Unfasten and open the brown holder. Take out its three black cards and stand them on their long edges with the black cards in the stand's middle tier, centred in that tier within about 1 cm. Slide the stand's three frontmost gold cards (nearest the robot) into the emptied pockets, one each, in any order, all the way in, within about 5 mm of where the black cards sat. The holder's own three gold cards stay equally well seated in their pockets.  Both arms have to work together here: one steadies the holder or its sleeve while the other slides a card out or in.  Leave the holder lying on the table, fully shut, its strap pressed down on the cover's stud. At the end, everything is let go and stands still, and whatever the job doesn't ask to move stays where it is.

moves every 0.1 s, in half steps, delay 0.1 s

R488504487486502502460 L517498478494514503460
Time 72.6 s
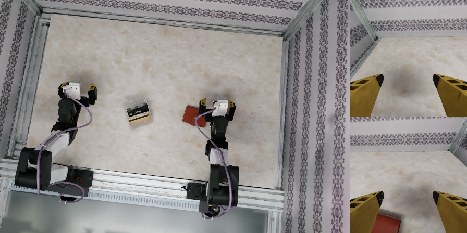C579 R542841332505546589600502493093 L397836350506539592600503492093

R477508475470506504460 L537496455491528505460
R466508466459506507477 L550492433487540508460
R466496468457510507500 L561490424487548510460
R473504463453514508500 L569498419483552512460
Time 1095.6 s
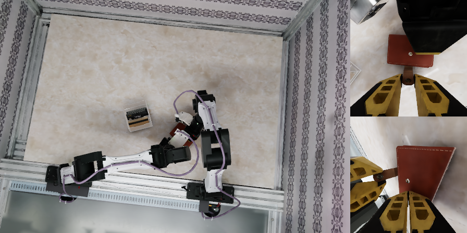C579 R513854293469581451550558565000 L498851289525588540580505440021

R502500504 L501502490494500497500
R502500504 L501502490494502497500
R502500504 L501502490494502499500
R502500504 L499502488494502499500
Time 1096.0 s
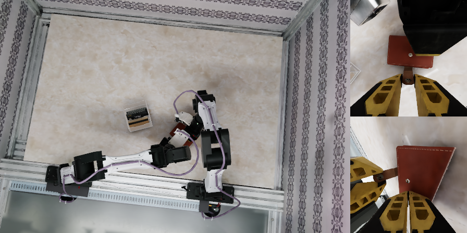C579 R513854293469581451550558565000 L498851289525588540580504440021

R502500504 L499504488
R502500504 L499504488
R502500504 L499502490
R502500504 L497502490
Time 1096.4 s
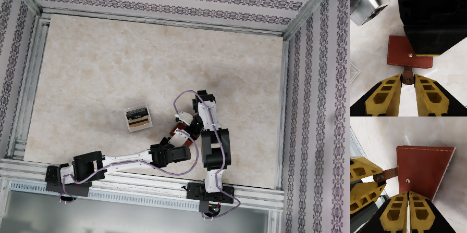C579 R513854293469581451550558565000 L498851289526588540580503440021

R502500504 L497502490
R502500504 L502502496502502498500
R502500504 L502500502505504495500
R502500504 L505498509509504493500
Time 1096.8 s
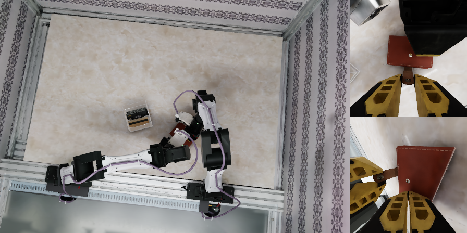C579 R513854293469581451550558565000 L498851289527588539580502440021

R502500504 L508498515513504492500
R502500504 L512496517515506492500
R502500504 L517496520517508492500
R502500504 L519496524521508491500
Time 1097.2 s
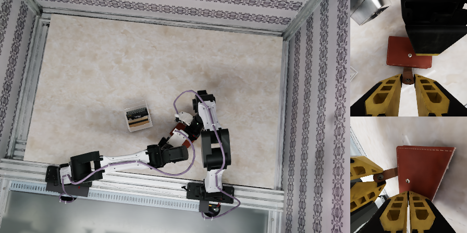C579 R513854293469581451550558565000 L498851289531586540580499440021

R502500504 L523496527525506489500
R502500504 L526496529531506486500
R502500504 L530498535532504484500
R502500504 L531500539534504482500
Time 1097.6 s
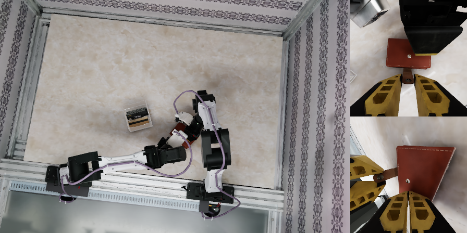C579 R513854293469581451550558565000 L499851289535583542578499437021

R502500504 L535502538534502482500
R502500504 L530504535532502484500
R502500504 L526508531529500486500
L524512529527500489500
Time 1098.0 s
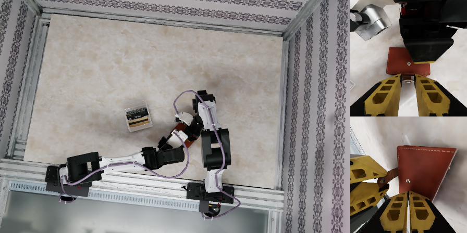C579 R514854293469581451550558565000 L501850292543575550577498436022

L522512530527498489500
L519512526523496491500
L515512524520496496500
L513512523516494498500
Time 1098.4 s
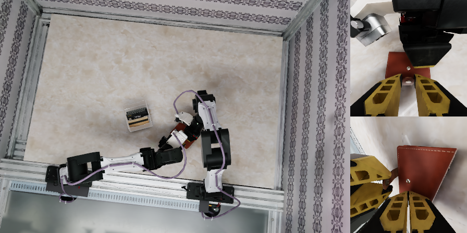C579 R514854293469581451550558565000 L502851294548570553576498435022

L511512523516494500500
L511512521516494500500
L511512521514494500500
L510512519512494501500
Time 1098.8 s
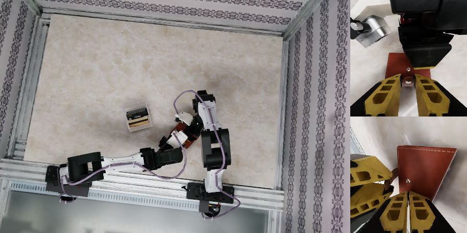C579 R514854293469581451550558565000 L503851294548568555576499435022

L508512515510494501500
L508510515510496501500
L506510515508496501500
L506510515508496501500
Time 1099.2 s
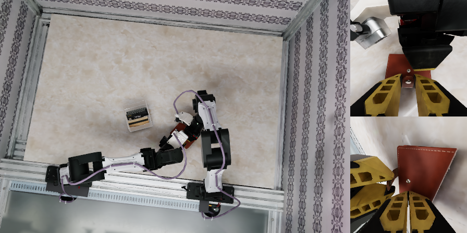C579 R514854293469581451550558565000 L503851295548568556576499435021

L505510511508498501500
L507508509508500501500
L505508507508502501500
L505506505506502499500
L503506506
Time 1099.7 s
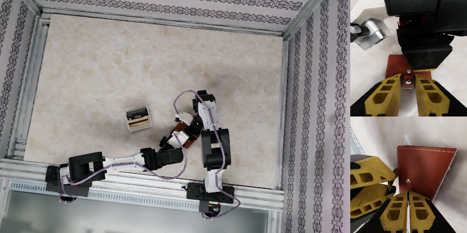C579 R514854293469581451550558565000 L504851295549567556575501434021

L503506506
L502506504
L502506504
L502506504
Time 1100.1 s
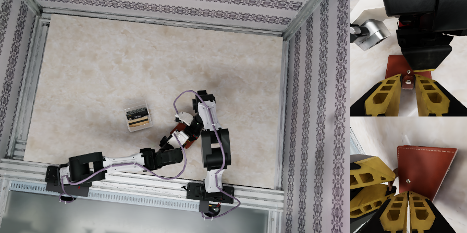C579 R514854293469581451550558565000 L504851295549566557575501434021

L502506504
L502506502
L502506502
L503506506502500502514
L503508508
L497512504503500506494
L495514505503500506490
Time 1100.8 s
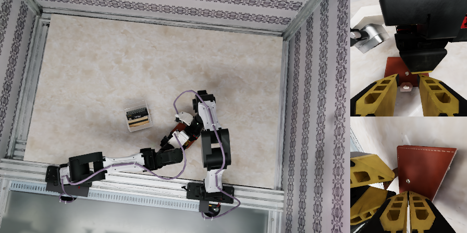C579 R514854293470581451550558565000 L505850295551565556574499433031

L491514507503498508493
L493516505501498506500
L493516505501498506500
L493514505
